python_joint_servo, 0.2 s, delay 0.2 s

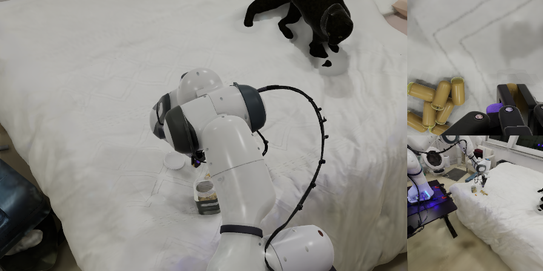R joints -2 55 -12 -90 14 144 48, 678 -145 51, 2 -2 -100, 93 37 1, 9. Camera -607 420 1454, 67 -31 -68, -42 -91 0
arm.servo_j([-0.029, 0.954, -0.204, -1.565, 0.241, 2.512, 0.843])
arm.gripper.move(0.009)

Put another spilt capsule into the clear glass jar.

arm.servo_j([0.082, 0.631, -0.277, -1.889, 0.079, 2.502, 0.727])
arm.gripper.move(0.000)
